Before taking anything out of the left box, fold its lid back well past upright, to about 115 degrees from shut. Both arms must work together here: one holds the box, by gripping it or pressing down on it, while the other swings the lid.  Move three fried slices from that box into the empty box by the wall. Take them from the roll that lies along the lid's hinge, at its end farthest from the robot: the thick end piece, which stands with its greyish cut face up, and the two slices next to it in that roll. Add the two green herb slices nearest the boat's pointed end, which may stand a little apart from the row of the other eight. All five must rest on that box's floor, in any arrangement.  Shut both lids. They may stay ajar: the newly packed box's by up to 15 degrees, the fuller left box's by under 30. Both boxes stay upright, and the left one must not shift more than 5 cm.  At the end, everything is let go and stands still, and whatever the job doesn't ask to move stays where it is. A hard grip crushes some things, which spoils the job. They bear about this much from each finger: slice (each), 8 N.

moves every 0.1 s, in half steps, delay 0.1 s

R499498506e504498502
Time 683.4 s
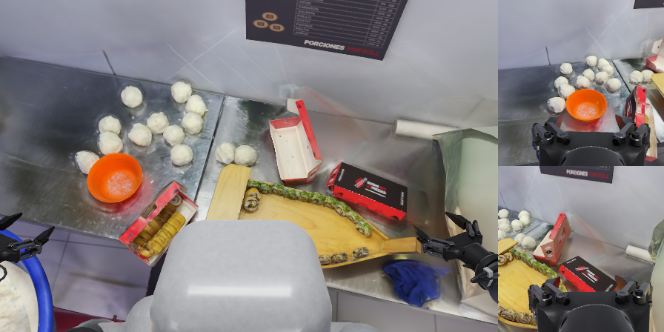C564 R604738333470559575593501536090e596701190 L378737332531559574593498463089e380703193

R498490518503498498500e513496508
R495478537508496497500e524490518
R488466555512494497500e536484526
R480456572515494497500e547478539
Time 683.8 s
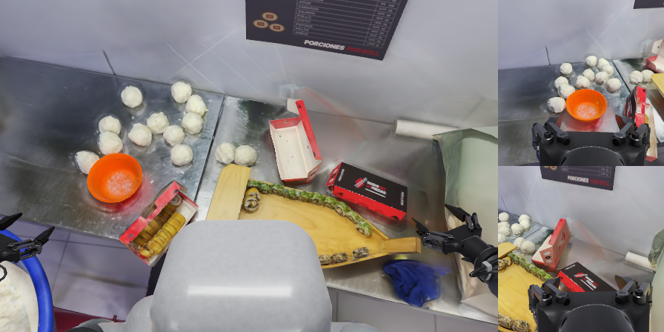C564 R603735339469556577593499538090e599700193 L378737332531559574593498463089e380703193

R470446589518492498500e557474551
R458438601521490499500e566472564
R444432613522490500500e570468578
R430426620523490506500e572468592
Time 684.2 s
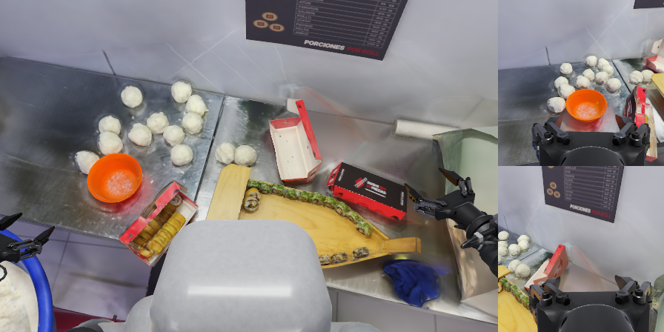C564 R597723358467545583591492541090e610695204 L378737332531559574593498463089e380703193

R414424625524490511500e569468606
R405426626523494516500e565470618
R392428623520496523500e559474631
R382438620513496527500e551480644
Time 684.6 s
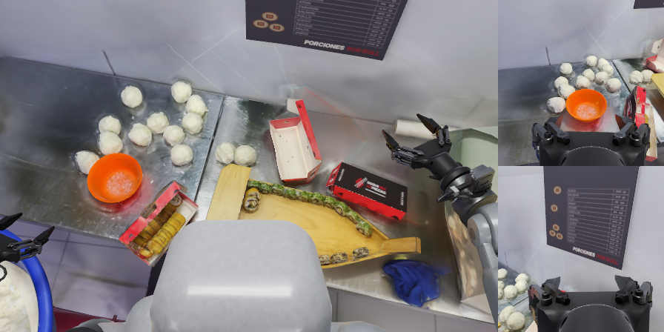C564 R582705383461525589591494542090e623689225 L378737332531559574593498463089e380703193

R375452615509498532500e538486654
R369468610503502538500e526492660
R364494598493504540500e510500665
R360520586485506543500e495508668
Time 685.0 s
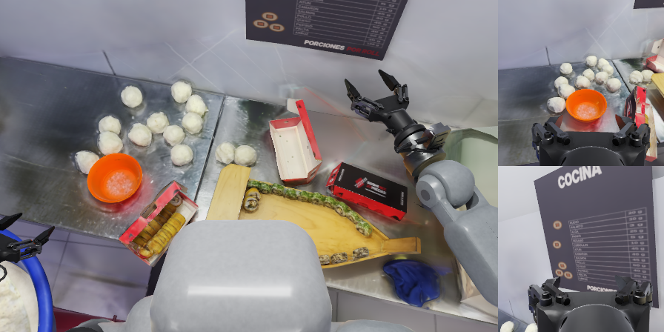C564 R560695407461509591591516538090e629687254 L378737332531559574593498463089e380703193

R356548572476508544500e479518666
R349582553465508542500e463528663
R342606532459508539500e450534657
R336626504451508534500e434540648
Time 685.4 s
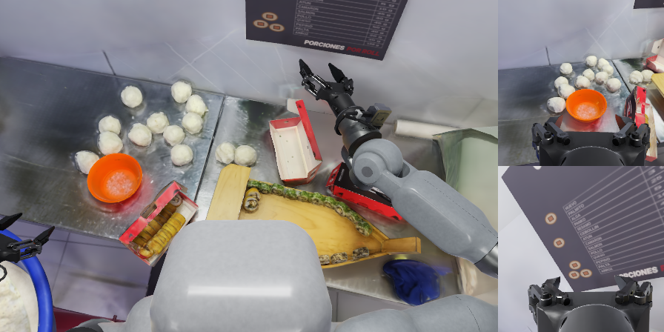C564 R535707421467516593584550522090e625690286 L378737332531559574593498463089e380703193

R329642473443506530500e422546637
R325650440440504525500e413550623
R327652407437502520500e406552612
R332644378435500514500e400554596
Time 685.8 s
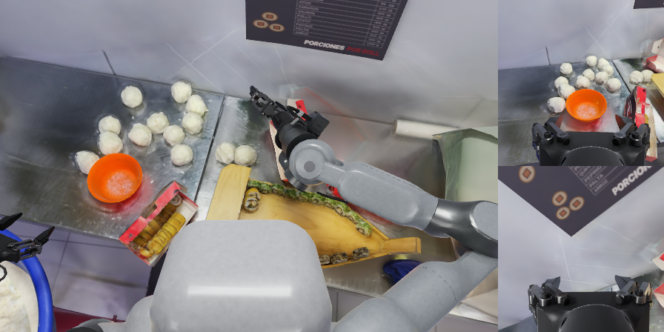C564 R504736414468547582572569489090e610699311 L378737332531559574593498463089e380703193

R343628354436496508500e399552583
R355610337438492504500e401550567
R375590331442492502500e406546554
R395570332447492499500e411540543
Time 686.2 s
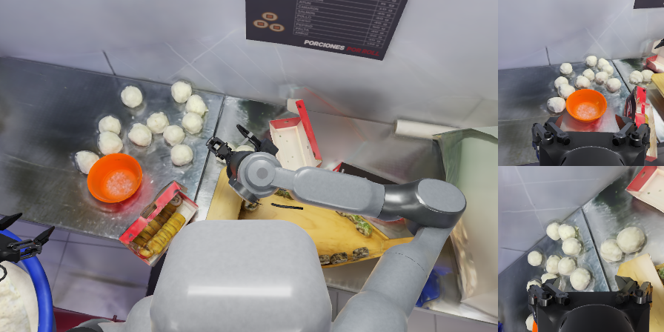C564 R477762383465577553569559458090e592708326 L378737332531559574593498463089e380703193

R415550340453490497500e421536532
R432532358462490496500e432530523
R449520385469490496500e444524517
R465512413477492498500e459518510
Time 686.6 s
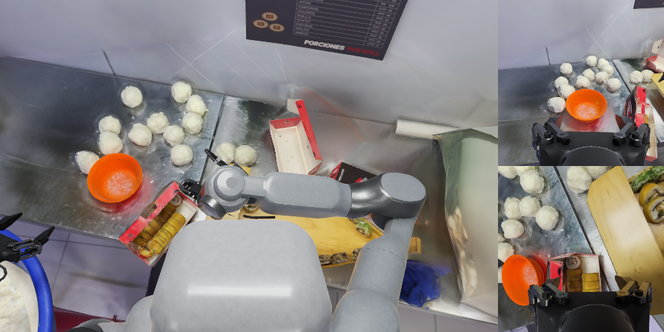C564 R462772352465591523573542446090e577715333 L378737332531559574593498463089e380703193

R481506453487496499500e477510505
R491502479e488504503
R498500497
hold
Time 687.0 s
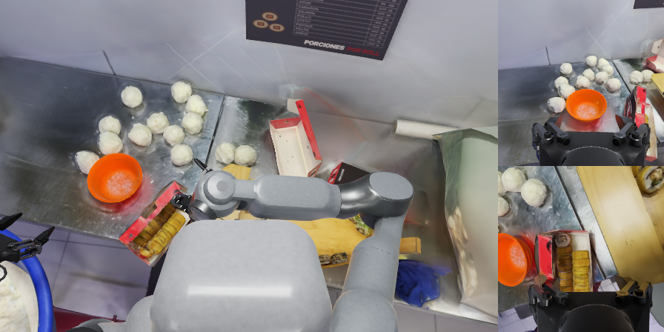C564 R458773344465593515575537445090e573717334 L378737332531559574593498463089e380703193

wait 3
R499508498499500498494 L510506501500502500494
R497514499499500498494 L522510500500502500494
R496518501499500498488 L530512502500504500488e497460492
R495520503499500498488e489528490 L530512502498504501488e495446492
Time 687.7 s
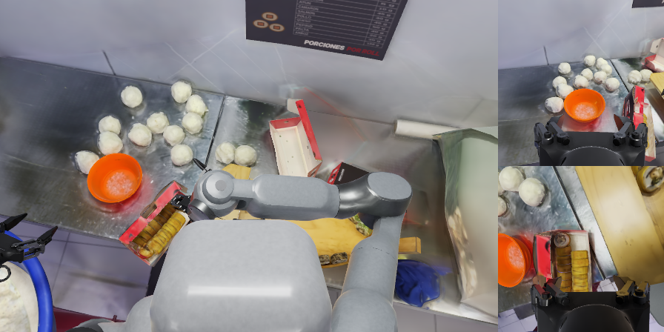C564 R458775343466593514575536444084e572718334 L380738333531559574593498462083e380702193

R495520503500500500488e489532490 L529518498497504502488
R493518497497502499488 L532514501500504500488
R494516502499500498488 L531514499500504500488e496464498
R495514503502500499488 L523510499498502501488e494454499
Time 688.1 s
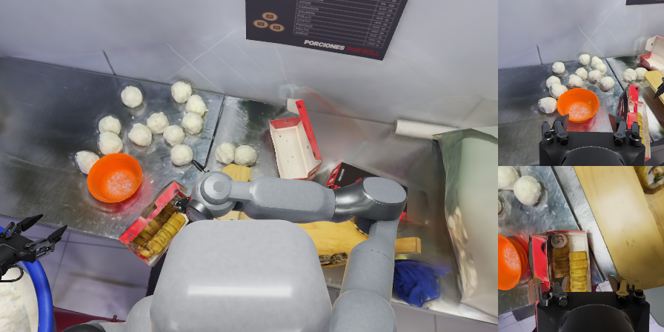C564 R457778344467593514575535444067e570722333 L385740333533560573592498460067e379696192

R495518503500500500488 L525514498497504502488
R494518502499500498488 L530512502500504500488
R496520501499500498488 L532514501500504500488
R494518502499500498488e491518494 L532512501500504500488e492468505
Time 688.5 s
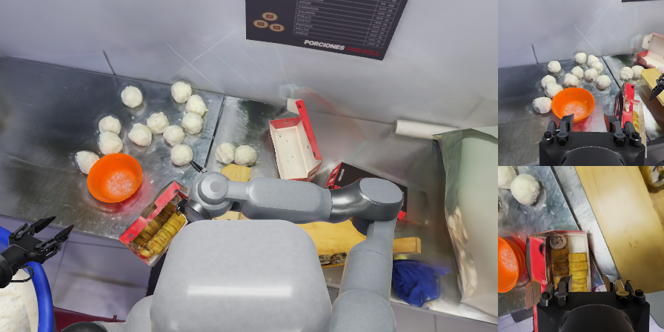C564 R456781344468594513575534444051e569723332 L390743333533561572591499459051e379690192

R495518503499500498488e491520494 L530512502500504500488e488462508
R493518500500500500488 L531516499497506499488
R494518502500500500488 L532514501497504499488
R496516501499500498488 L527510501498504501488
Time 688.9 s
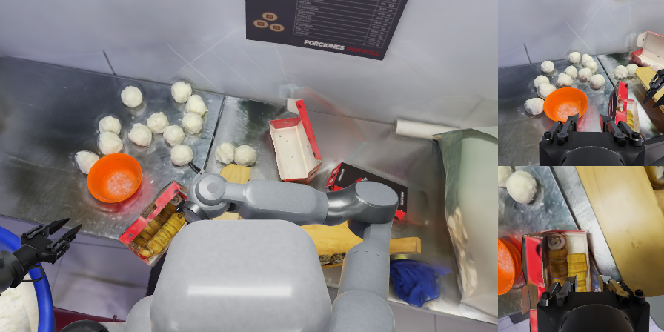C564 R455785345468594513576533444035e567726332 L395745333535561571590499457035e377686193

R497516502499500498488 L529510498500504500488
R495518503499500498489 L528514499500504500488
R495520503499500498493 L531514499500504500488e491490508
R494518502 L530512502498504501489
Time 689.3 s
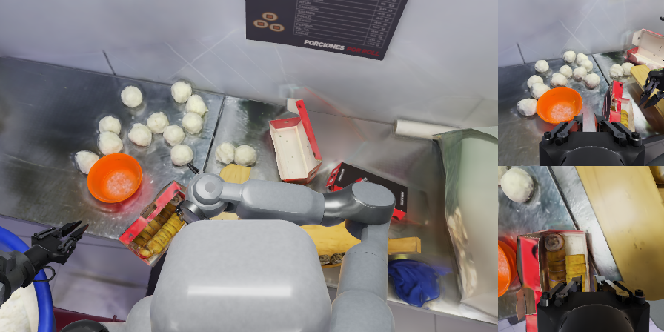C564 R454788345470595512576531443020e566727331 L400748333536561570589499455018e376686194

R494518502 L533514500497504499491
R495518503 L532514501500504500493
R495520503 L531514499500504500495
R495516503499500498500 L528510499
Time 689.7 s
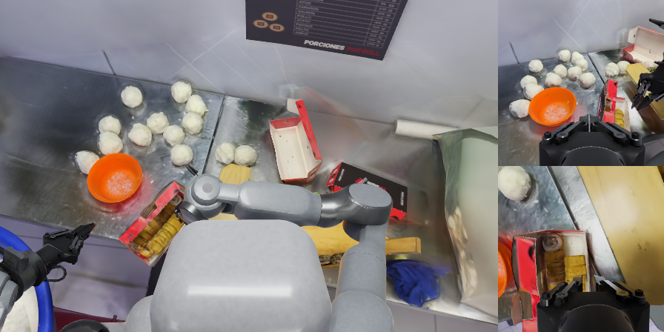C564 R453791346470595511576531443018e565728331 L406751334537562569588499453002e374685196

R496514501 L527510501500504500500
R496510501 L530512502
R497512499 L532512501498504501500
R498510501 L532510501
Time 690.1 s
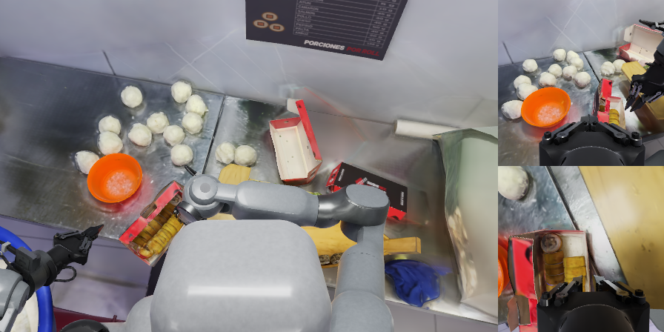C564 R453794346470595511576530443018e564729331 L411753334538562568588499452000e373685198

R498510501 L532512501500504500500
R497510502 L531512499499506498500
R497512502501500497500 L532512501
R497510502 L525510502
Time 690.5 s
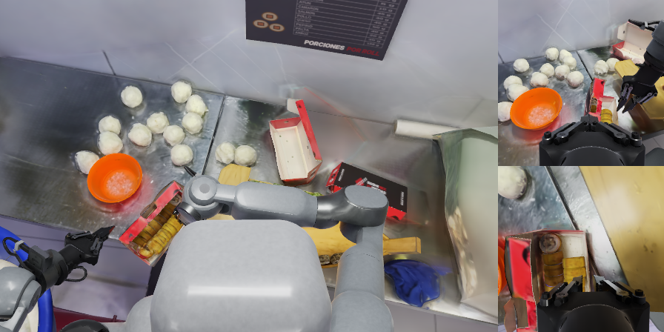C564 R452795346471595511576530443018e564730330 L416756334540563567586499450000e370685200

R497508499 L527510501500504500500
R498508501 L527510501501506502500
R498508501 L530512502500506500500
R497508502 L532512501498506501500
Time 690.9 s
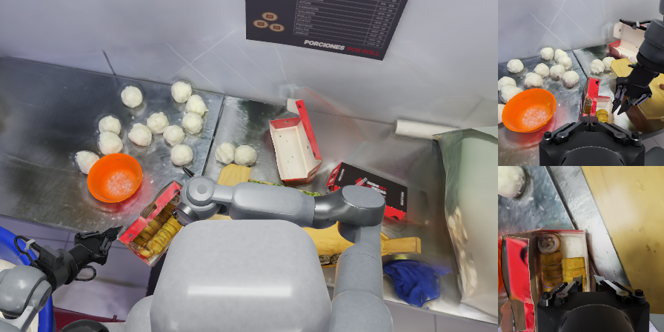C564 R452797346472595511577529443018e562730331 L421758334541563566585499448000e367685204

R497508502 L530512502
R498508501 L532512501500506500500
R498508501 L531512499499506498500
R498506501 L523510502
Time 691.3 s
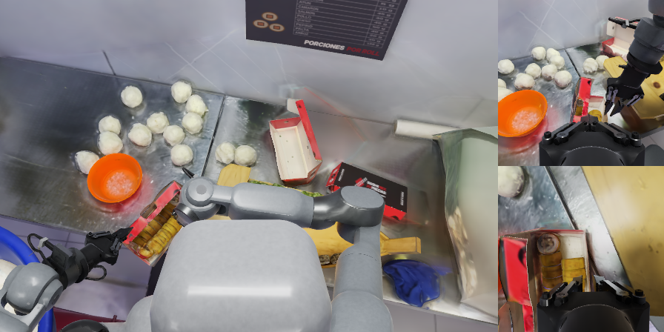C564 R451798346472595511576529443018e562730330 L427761335543564564583499445000e364686208

R497508502 L521512503500504500500
R497510502 L524516504
R498510501 L522520505
R498508501 L522520505498502501500
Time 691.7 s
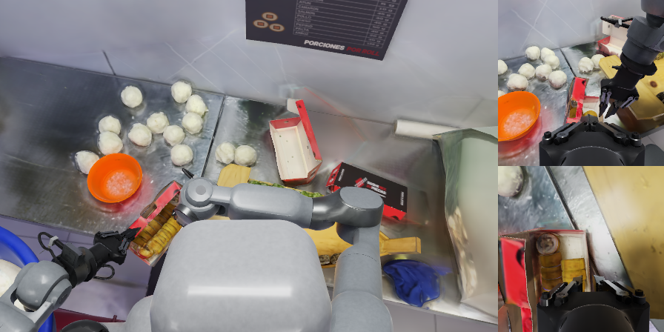C564 R451799347472595511576529443018e562731330 L431764336544564563582499443000e361686214

R497508502 L522520505
R497510502 L521522503500502500500
R498508501e498512494 L516516502
R498504501500500500494 L508518505500502500500
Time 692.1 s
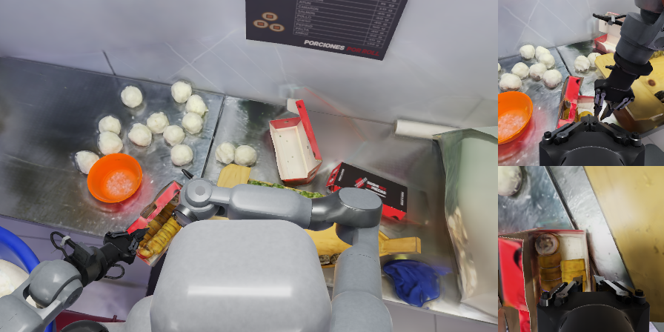C564 R451801347472595511577529443018e561732330 L435768336545564563582499442000e357687221

R497502499500500500494 L508524509500504500500
R498500501500500500491 L507528507
R500500500500500500492 L505528508498502501500
R500500500500500500493 L507528507
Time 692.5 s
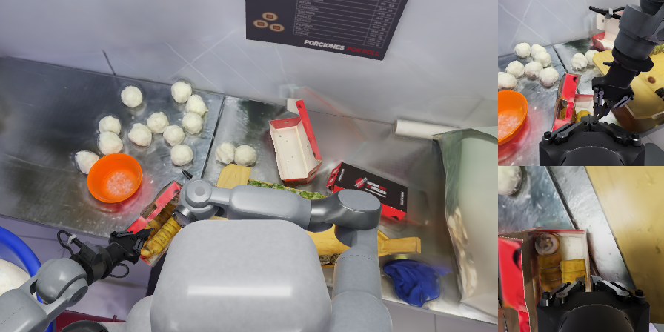C564 R450801347471595511577529443009e561733329 L437772338546564561581499441000e354687227

R500500500500500500495 L507524507498502501500
L505526504
L501528504
L498532501
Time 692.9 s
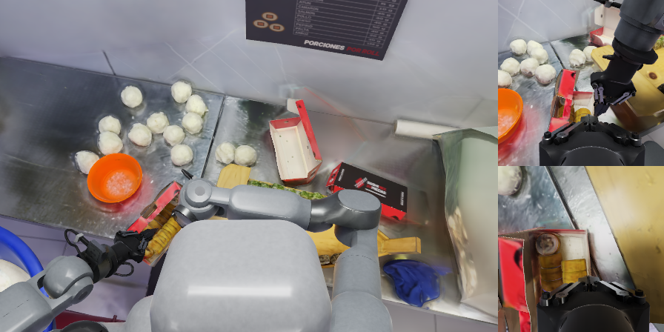C564 R450801347471595511576529443003e561733329 L438777339546565561580499440000e352687235

R502500499500500500504 L499532498
L489520505
L480506513
L473498520
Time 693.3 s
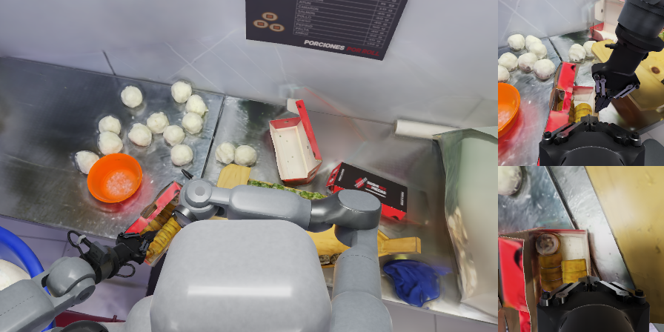C564 R450801347471595511576529443003e561733329 L438782339547565560580499439000e351687239

L474498519
L476496518
L476492518
L473490520
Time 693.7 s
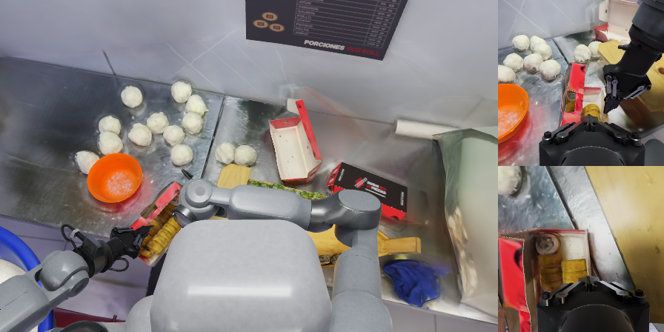C564 R450801347471595511577529443003e561733329 L434781343547565560579499439000e351687238

L473492517
L473496517
L474498519
L471496521
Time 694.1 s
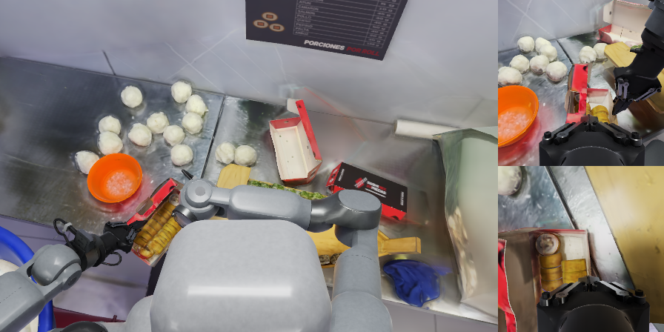C564 R450801347471595511577529443003e561733329 L429780346547565560579499439000e351688236

L473498517
L473500517
L474502519
L471502521
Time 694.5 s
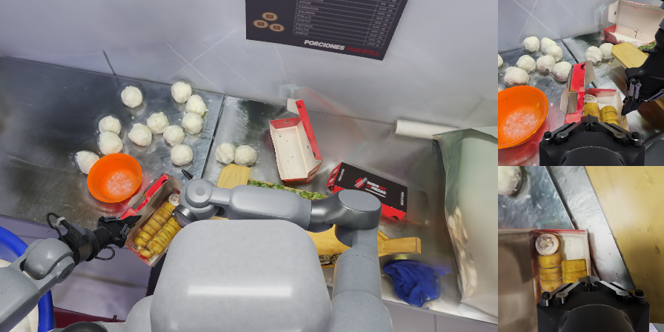C564 R450801347471595511577529443004e561733329 L425779349546565560580499440000e351688236

L476500518
R500500500500500500514 L489488509
R500500500500500500513 L503476501
R498500501500500500509 L508470495
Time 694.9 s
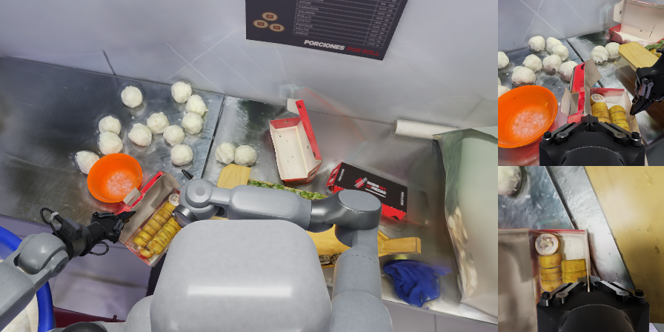C564 R451801347471595511577529443010e561733329 L421778352546565560580499440000e352688236

L510474493
R501490502 L503474498
R504480502 L497470499
R503472505 L493468504
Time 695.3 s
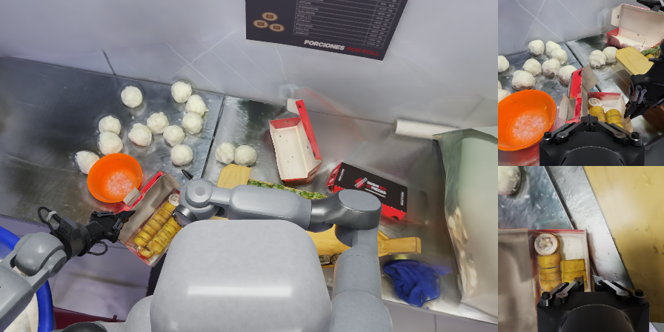C564 R451800346472595510577529443015e561732329 L422773350546565560580499440000e353689232

R503472505 L493468504
R503472505 L492470503
R502480503 L497478502
R495486515502500503532 L488488508
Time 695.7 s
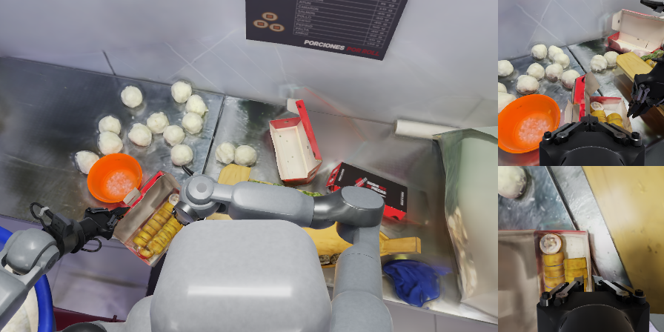C564 R452796347472595510577529443015e562730330 L420768351546565560580499440000e354690229

R491490523502500503532 L482494512
R486490530504502502523 L470496517
R484488530504502502506 L472496519
R483486528505500504500 L473496520
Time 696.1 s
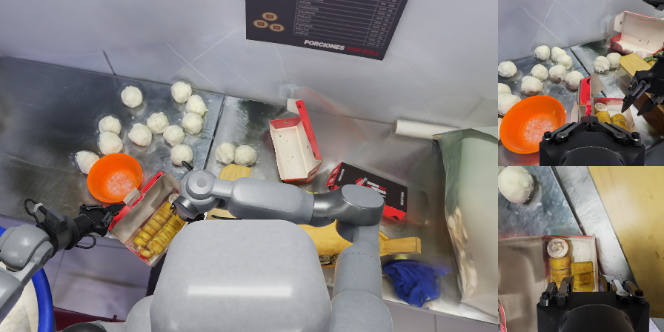C564 R451794351471595512576531443047e561730331 L417767353546565560580499440000e354690229

R488490525 L479498516
R488496522 L479502516
R486498523502500503500 L479508516
R486500523 L475510516
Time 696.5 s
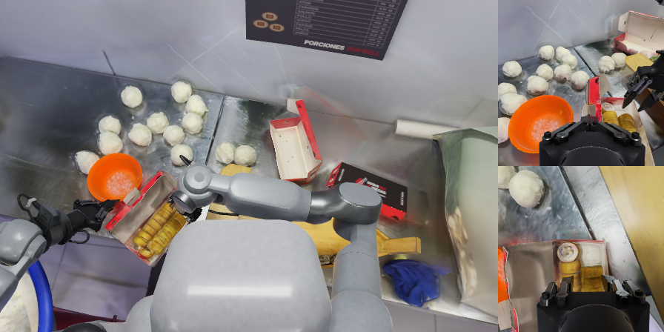C564 R448793355469594514576533443047e560729332 L413767356546565560580499440000e353690231

R488502522502500503500 L478510514
R489500519 L480510513
R491500515 L482508512
R492500513502500503500 L485506510
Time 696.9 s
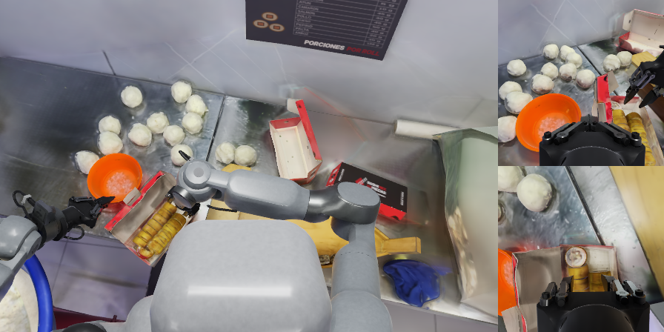C564 R447794359468594515575534444047e559729332 L409769358546565560580499440000e352689233

R490502511 L490510507
R495504510 L493512504
R495504510 L493514504
R494504509 L493514504
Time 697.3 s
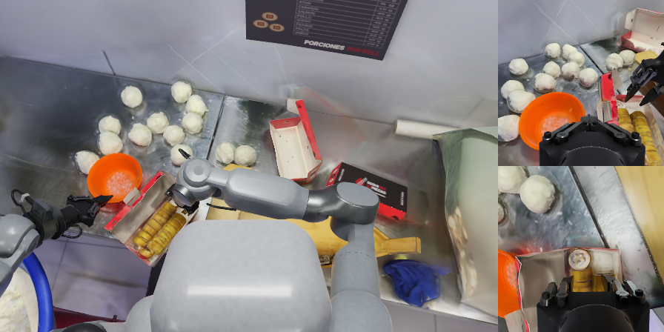C564 R446794361467593515575536444047e558730332 L407770360546565560580499440000e352689235

R494504509 L495514503
R495504508503500501500 L494512502
R494502506 L494510502
R493504504 L495510503
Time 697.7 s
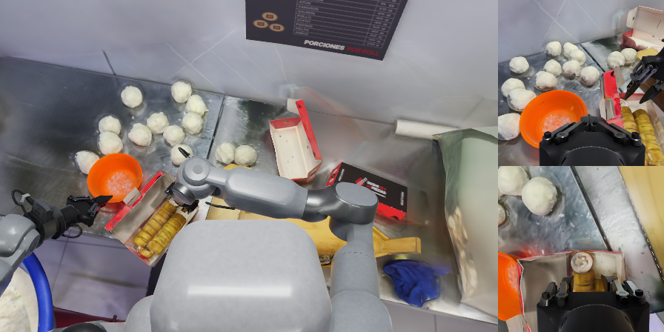C564 R445795362467593516575536444047e558730332 L406772360546565561580499440000e352689236

R494504506 L497510502
R496504505 L497510502
R496504505 L497510502
R494504506501500502500 L495510503
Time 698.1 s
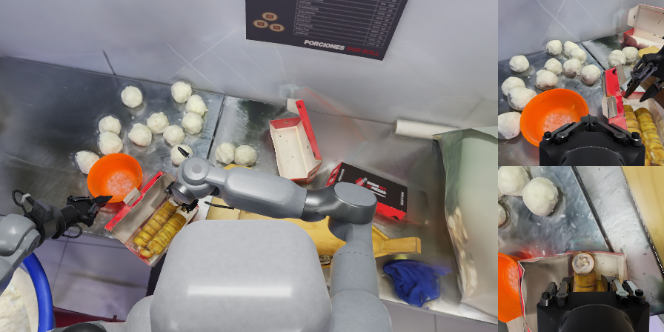C564 R445796363467593516575536444047e557730332 L405774361546565560580499440000e351689237

R494506506 L494510502
R496506505 L494510502
R496504505 L497510502
R496502505 L497510502
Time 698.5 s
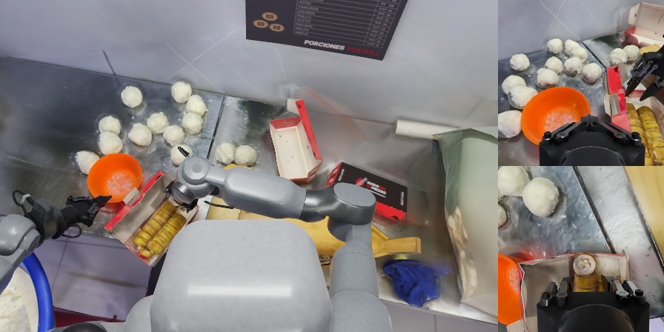C564 R444797364466593516574537444047e557730332 L405775361546565560580499440000e351689238

R498502504 L498506501
R497500502
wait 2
R496512501501500502500
R496524501
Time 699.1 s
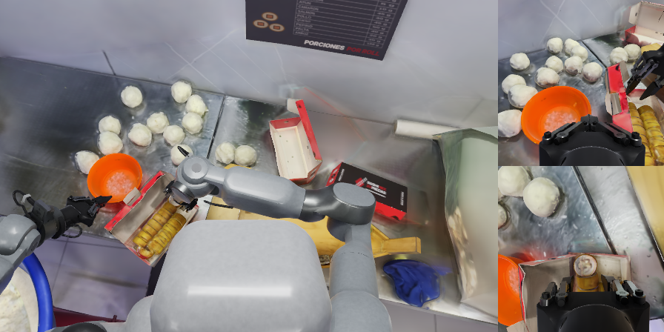C564 R444797365466593517574537444047e557731331 L404776362546565560580499440000e351689239

R497530495501500502500
R498522497
R501518497
R498512504
